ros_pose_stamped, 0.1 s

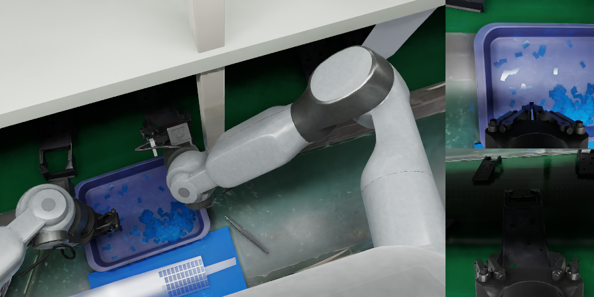R 564 7 54, 74 11 -67, 8 -99 -7, 77. L 333 171 37, 1 -21 -98, 0 -98 21, 6. Camera 117 -10 1092, 30 -9 -95, -30 -95 0
right_pose: {position: {x: 0.5641, y: 0.0075, z: 0.0535}, orientation: {x: -0.912, y: -0.023, z: -0.406, w: 0.050}}
right_gripper: {position: 0.0766}
left_pose: {position: {x: 0.3328, y: 0.1706, z: 0.0374}, orientation: {x: 0.994, y: -0.001, z: 0.005, w: 0.108}}
left_gripper: {position: 0.0058}

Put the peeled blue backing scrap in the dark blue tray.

right_pose: {position: {x: 0.5897, y: 0.0052, z: 0.0170}, orientation: {x: -0.913, y: -0.033, z: -0.405, w: 0.021}}
right_gripper: {position: 0.0554}
left_pose: {position: {x: 0.3360, y: 0.1713, z: 0.0202}, orientation: {x: 0.994, y: 0.003, z: 0.003, w: 0.106}}
left_gripper: {position: 0.0041}
